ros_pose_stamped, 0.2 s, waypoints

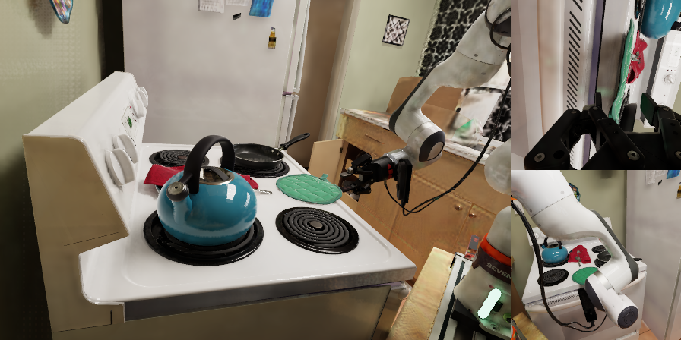R 421 -76 60, 50 80 -33, 12 32 94, 51. Camera 110 793 395, 57 -74 -36, -76 -64 13
pose: {position: {x: 0.4212, y: -0.0762, z: 0.0602}, orientation: {x: 0.197, y: 0.792, z: 0.550, w: 0.178}}
gripper: {position: 0.0505}

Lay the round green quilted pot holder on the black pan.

pose: {position: {x: 0.4162, y: -0.0727, z: 0.0528}, orientation: {x: 0.229, y: 0.788, z: 0.549, w: 0.161}}
gripper: {position: 0.0513}
